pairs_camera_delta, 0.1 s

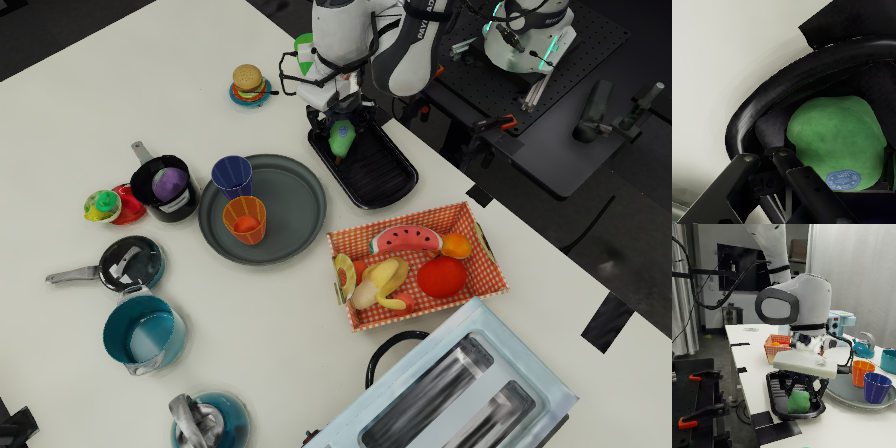R 13 -189 979, 3 45 89, 100 -10 2, 54. Camera 811, 0 -46 -89

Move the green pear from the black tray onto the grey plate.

position x=+3 y=-13 z=-22 rotation rx=-0.1 ry=+0.2 rz=+0.3 grip=-41
